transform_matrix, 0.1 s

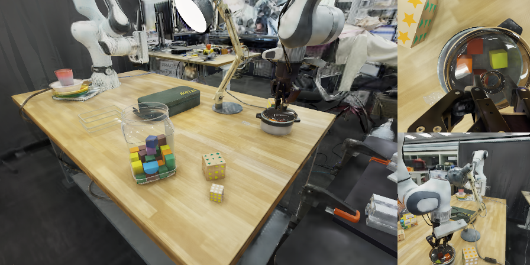R 447 -180 98, -1 1 -100, -91 41 2, 31. Camera 115 524 395, 65 -58 -49, -67 -74 -2
matrix: -0.407 -0.913 -0.015 0.447 -0.914 0.407 0.010 -0.180 -0.003 0.018 -1.000 0.098; gripper: 0.031

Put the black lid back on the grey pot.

matrix: -0.408 -0.913 0.004 0.457 -0.913 0.408 0.007 -0.182 -0.008 -0.001 -1.000 0.091; gripper: 0.000
